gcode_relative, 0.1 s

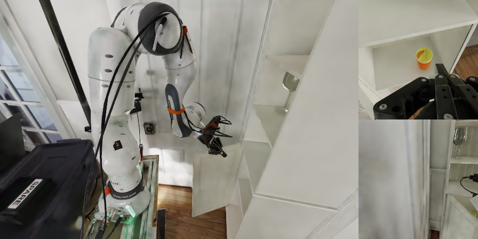R 444 162 -206, 67 -40 -62, -52 -85 -1, 0. Camera 187 -360 355, 5 85 -53, 100 -8 -4

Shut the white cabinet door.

G91 G1 X-3.1 Y14.0 Z-0.1 A0.3 B0.9 C-0.8 S0.2
